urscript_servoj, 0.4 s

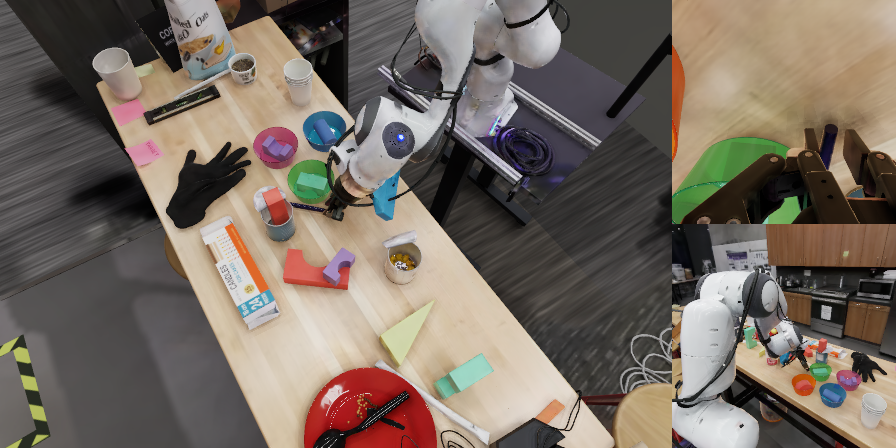R joints 3 13 -2 -130 -44 151 93, 582 -18 21, 24 -34 -91, 81 59 -1, 25. Camera 922 392 962, -30 -34 -89, -74 67 -1
servoj([0.0593, 0.2276, -0.0284, -2.2611, -0.7754, 2.6289, 1.6260])
rq_move(183)

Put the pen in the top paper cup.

servoj([0.0573, 0.2602, -0.0328, -2.2289, -0.7804, 2.6334, 1.6305])
rq_move(190)
